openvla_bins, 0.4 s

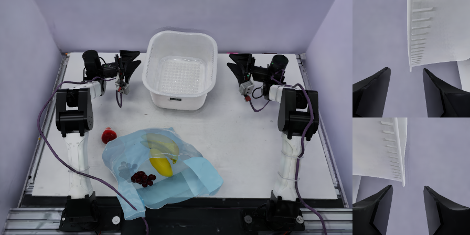R 218 -224 1078, -96 -23 15, -1 -52 -86, 46. L -157 -239 1098, 97 -19 11, 1 53 85, 44. Camera 974, -1 -51 -86

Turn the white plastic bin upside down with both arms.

126 128 129 128 128 128 124 128 127 129 128 128 128 118
